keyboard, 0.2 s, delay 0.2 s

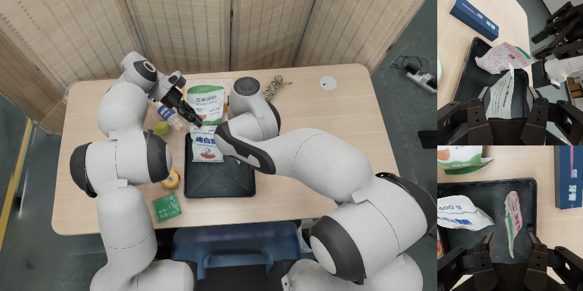R 57 1005 440, -2 100 -1, 100 2 -3, 45. L -89 1020 514, 71 52 -47, 8 -73 -68, 50. Camera 1194, -1 93 38, 100 1 0

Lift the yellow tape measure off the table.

R> r5 s6 k3 e3 j3 z40 L> a21 r10 s6 i1 j3 x1
